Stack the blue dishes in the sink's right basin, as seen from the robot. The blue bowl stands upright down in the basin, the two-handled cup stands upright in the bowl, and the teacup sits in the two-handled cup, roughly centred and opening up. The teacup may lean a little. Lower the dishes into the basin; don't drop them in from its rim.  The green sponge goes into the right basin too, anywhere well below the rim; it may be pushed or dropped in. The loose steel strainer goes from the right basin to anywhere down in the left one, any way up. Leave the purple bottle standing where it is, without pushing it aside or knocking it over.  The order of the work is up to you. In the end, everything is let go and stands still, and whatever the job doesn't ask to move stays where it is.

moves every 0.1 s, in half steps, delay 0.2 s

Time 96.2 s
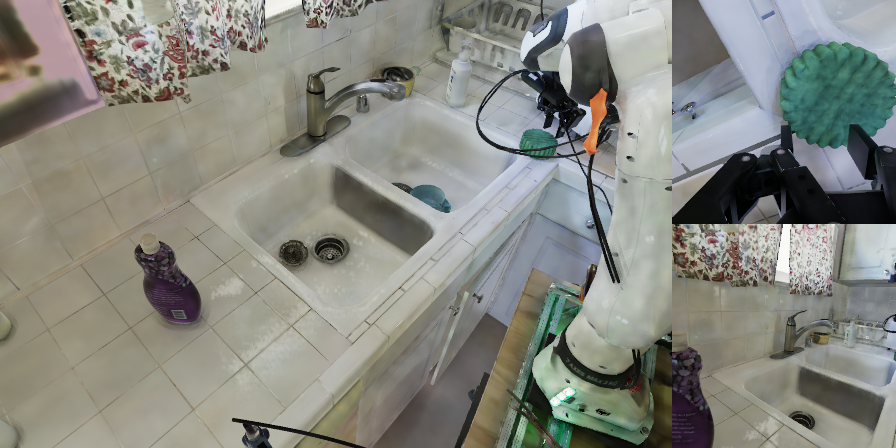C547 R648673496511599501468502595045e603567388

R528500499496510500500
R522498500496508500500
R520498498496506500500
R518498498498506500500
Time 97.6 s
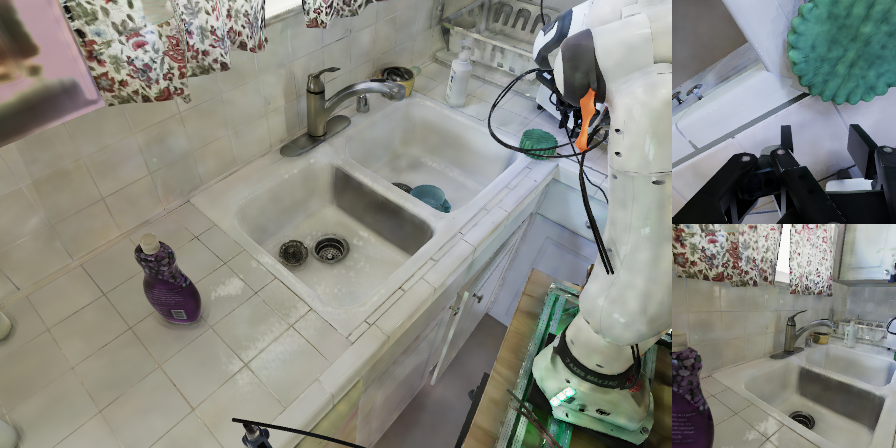C547 R658674497513599500475503597045e604570393

hold
hold
hold
hold
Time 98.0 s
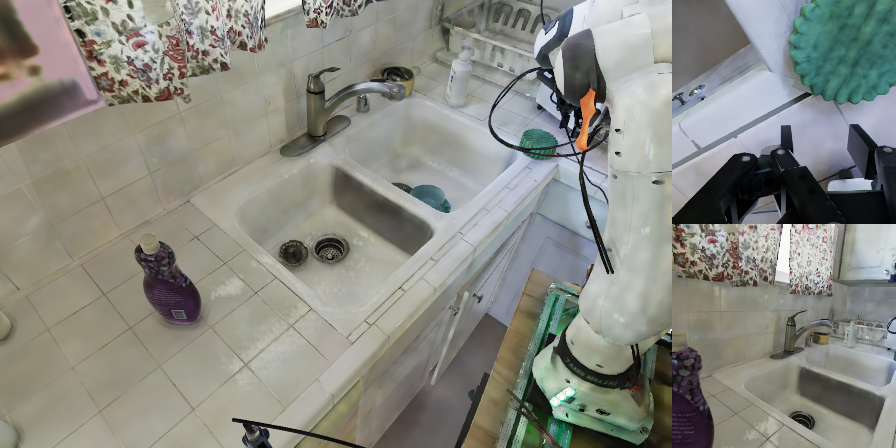C547 R658674497512599499475504597045e604570393

R510518501
R520538500
R528554501
R532562503
R527560508
R517554508
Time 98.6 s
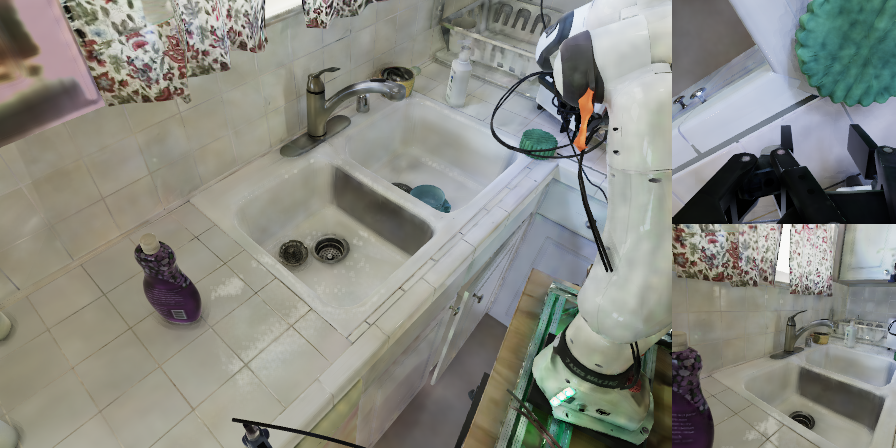C547 R660678496510599498476505597045e605571395

R509544509
R505536508
R503526508
R503518506
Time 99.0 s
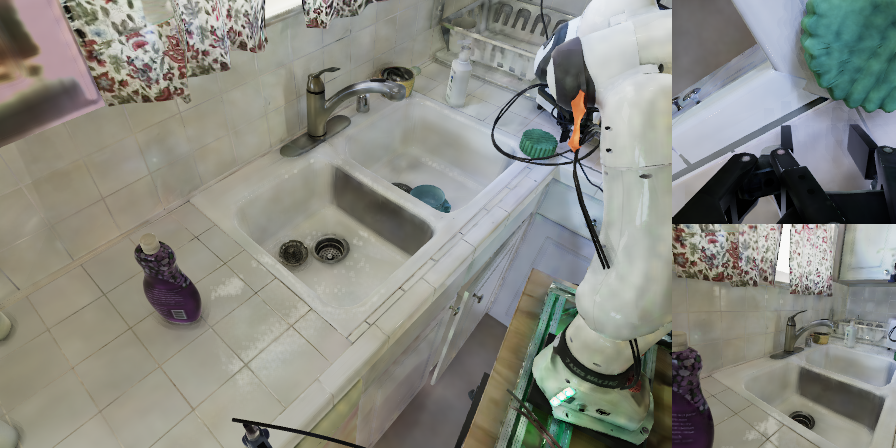C547 R662686496511599497476505597045e605575398

R499512506
R496506504
R488504505
R482504506
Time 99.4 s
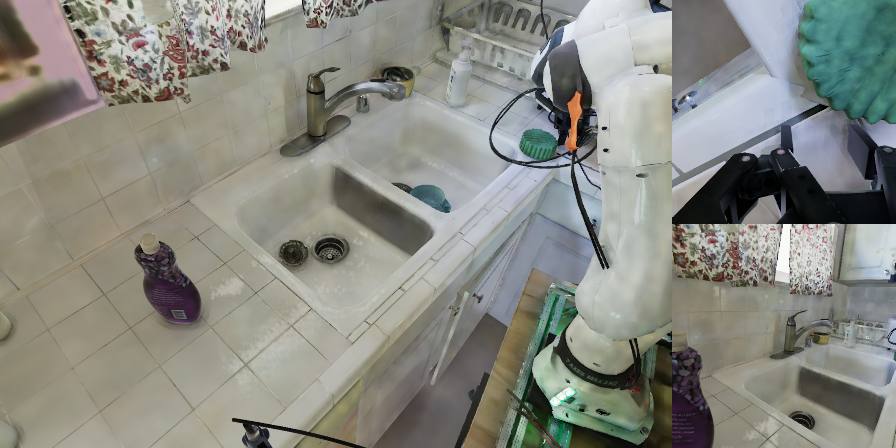C547 R662688496511599497476506597045e604576399

R467502507
R452502506
R442500507
R438500504
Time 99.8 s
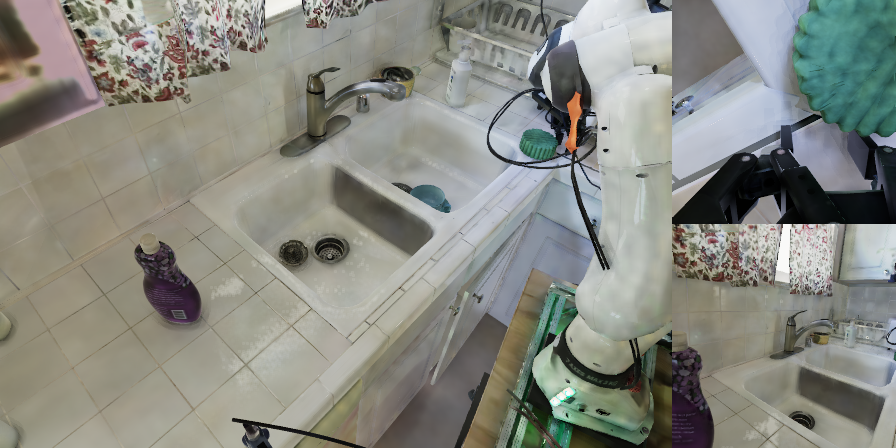C547 R659689497511599497474506596045e604576399

R438500502
R440500498
R441500495
R441498495
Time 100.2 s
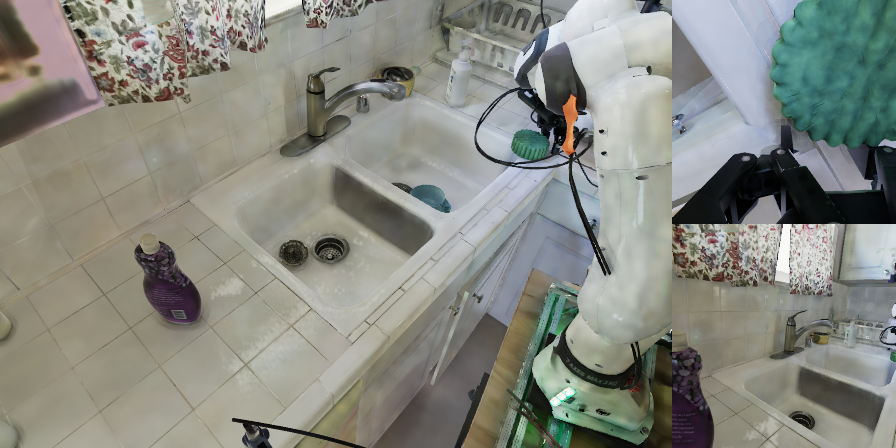C547 R650689499511599498473505596045e600576398

R441496493
R441496493
R445496491
R451496491
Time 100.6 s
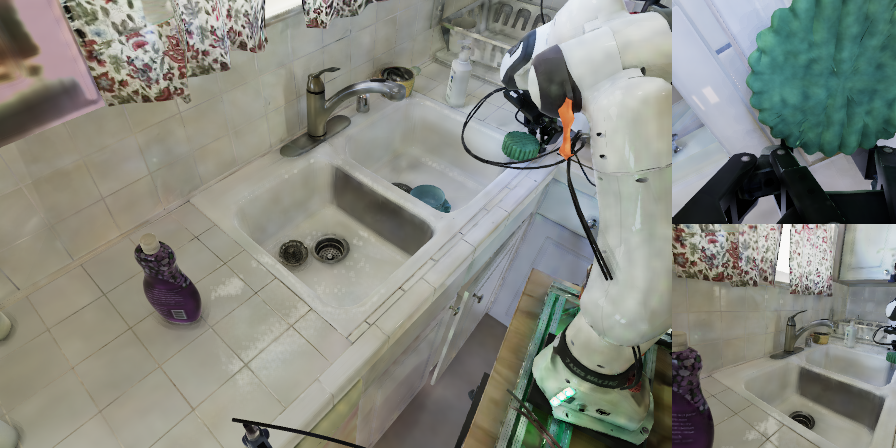C547 R641689500511599498473505596045e597576398

R459496488
R473494487
R481494486
R483492486
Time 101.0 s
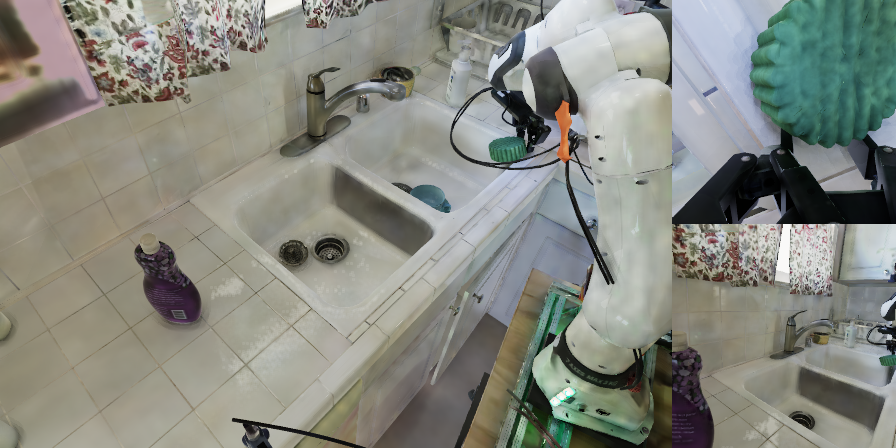C547 R633690501511599498473505596045e595576397

R483492486
R479492486
R479492486
R479494486
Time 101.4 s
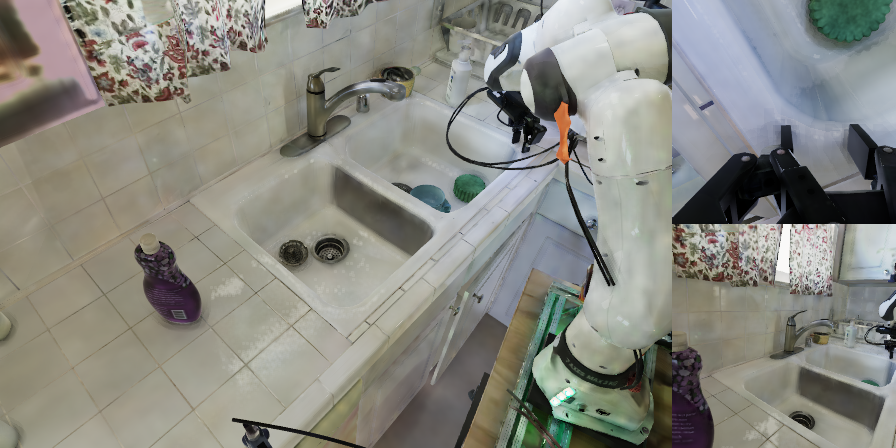C547 R631690501511599498474504596045e594576396

R487492485
R493492485
R497492486
R499492486
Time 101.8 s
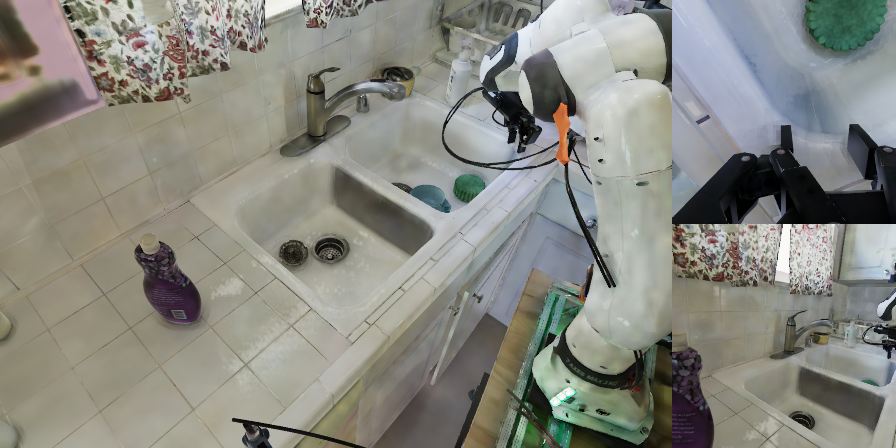C547 R628690501510599498474504596045e593576396

R499492486
R499492486
R497494490
R499498494
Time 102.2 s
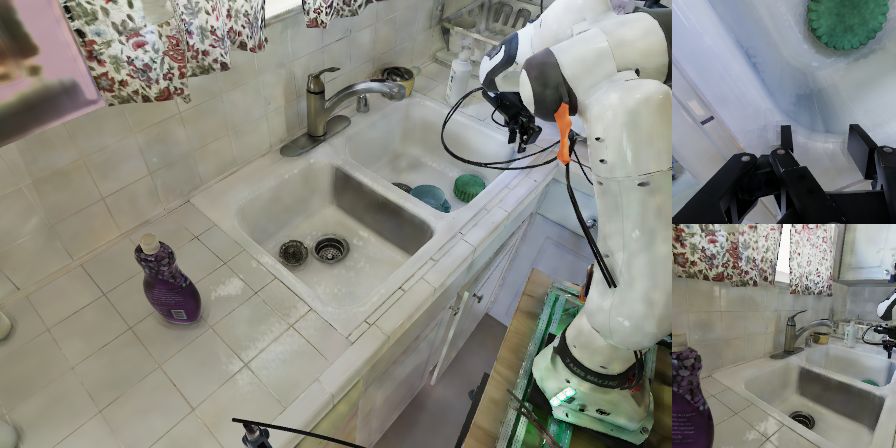C547 R628689501512599498475505597045e593575395

hold
hold
R502502504
R502502504
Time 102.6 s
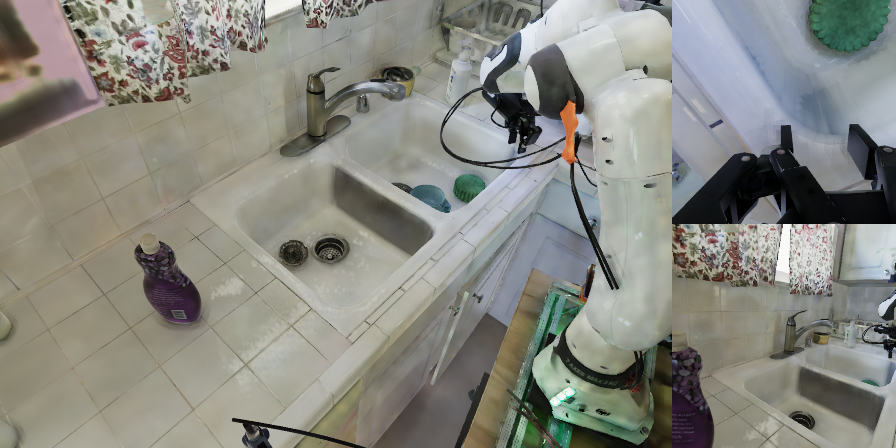C547 R628689499512599499475504597045e594573394

R500500504
R502500504
R502500504
R502500504
R502500504
R502500504
R502500504
R502500504
R502500504
R502502504
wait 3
R475484494498498502508
R451466489496498504508
R416442478495500511515
R390422466492500517509
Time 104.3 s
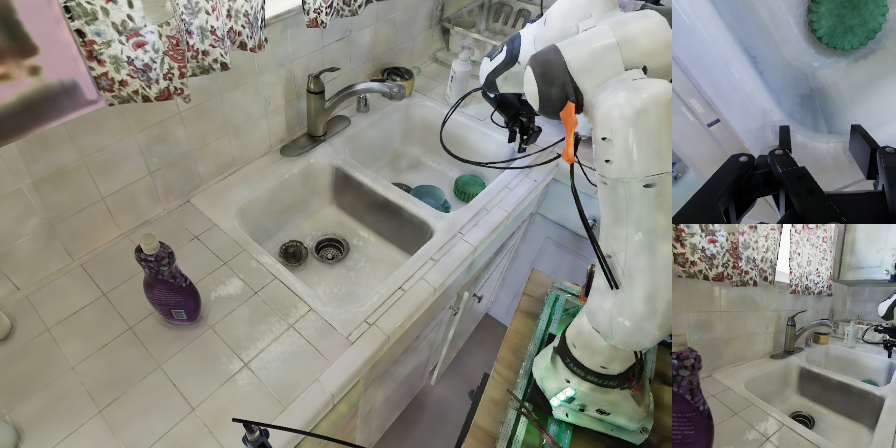C547 R627688500512599499475504597050e594573393

R377408457490502523515
R377400453488502527508
R379400451487502527515
R379404451487502529509
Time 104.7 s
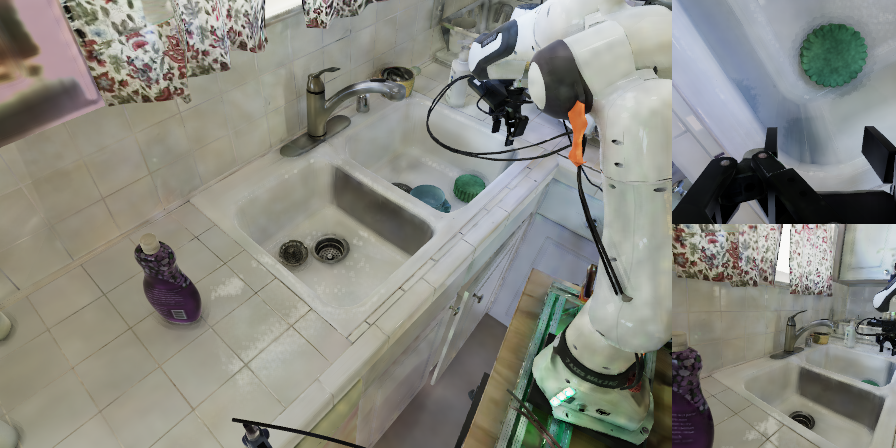C547 R613680498506600496474505596068e593570389

R375408451488502525515
R373412454490502523508
R404438461494502517506
R437462470495502513500
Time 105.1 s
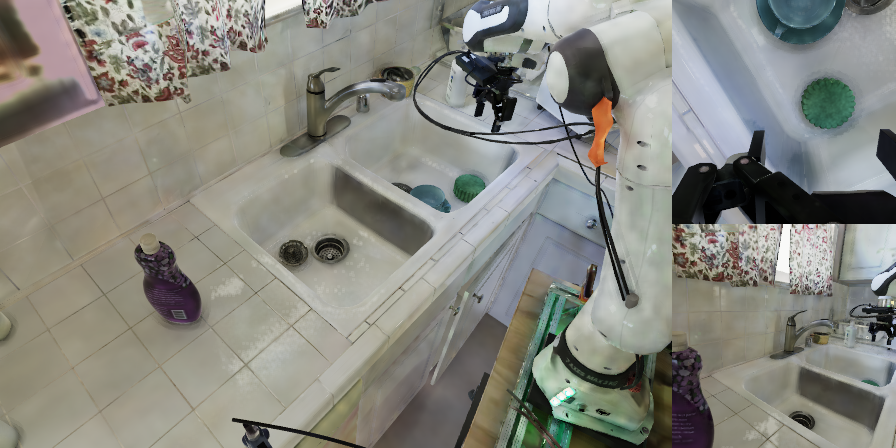C547 R597666494496600491473507596085e596566384

R468484477497502508500
R484494479497502506500
R486498481497502506500
R486498481497502506500
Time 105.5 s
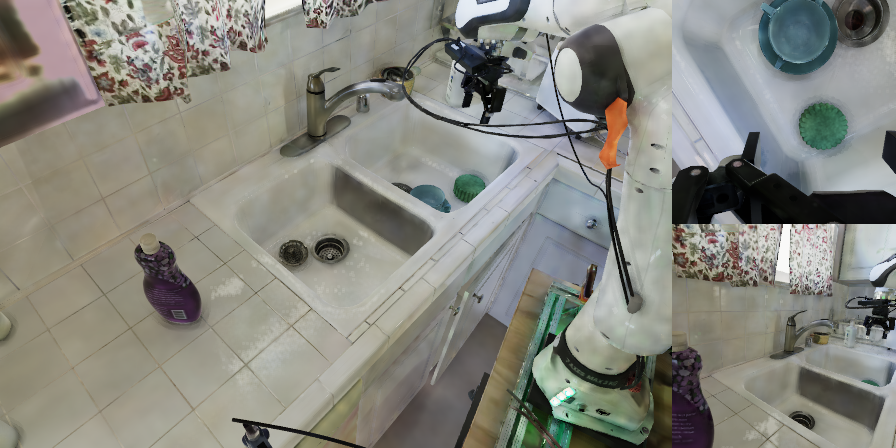C547 R588660492493599491473507596088e597564381

R486496483497502506500
R487496485497502506500
R489498489
R493498493
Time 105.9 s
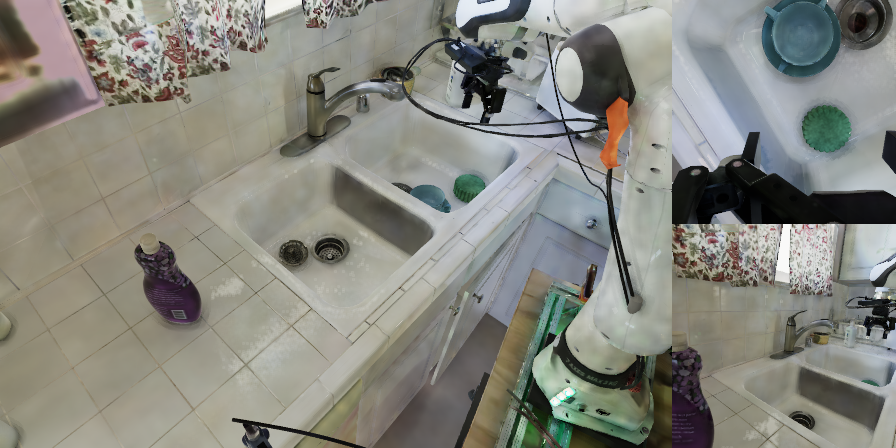C547 R588660490492599489473508596088e597563380

R498500498
hold
hold
hold
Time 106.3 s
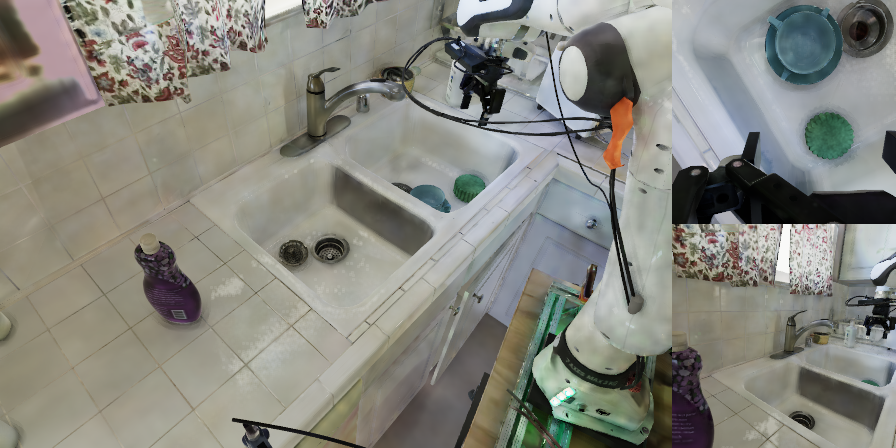C547 R586659489489599489474508596088e597563380

hold
hold
hold
hold
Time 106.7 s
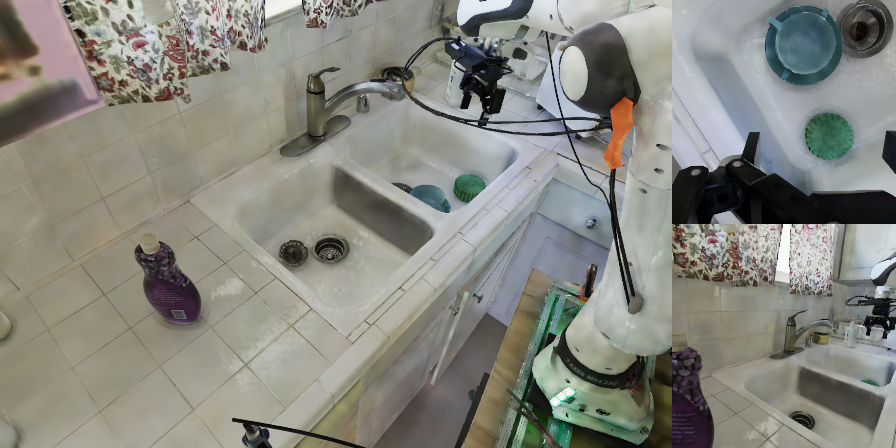C547 R586659489489599489474508596088e598563380

hold
hold
hold
hold
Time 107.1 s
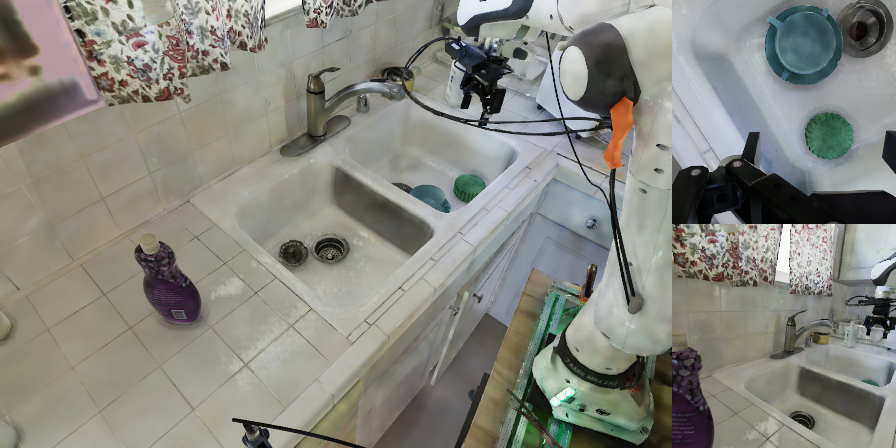C547 R586659489489599489474508596088e598563380

hold
hold
hold
hold
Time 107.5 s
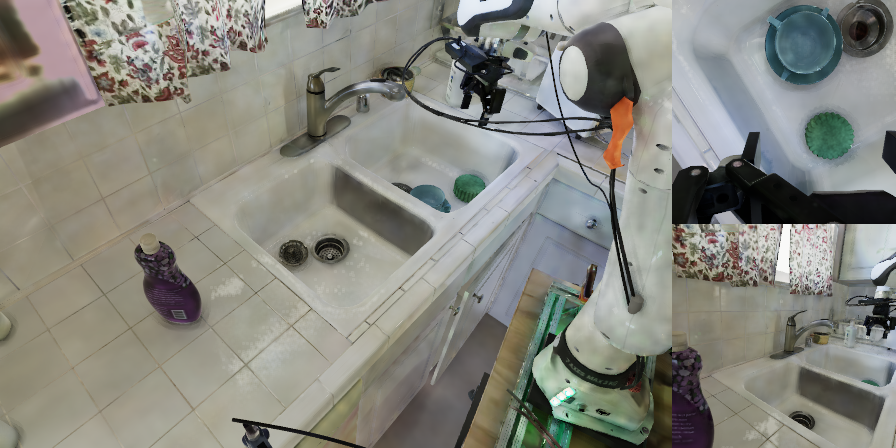C547 R587659489489599489474508596088e598563380

done
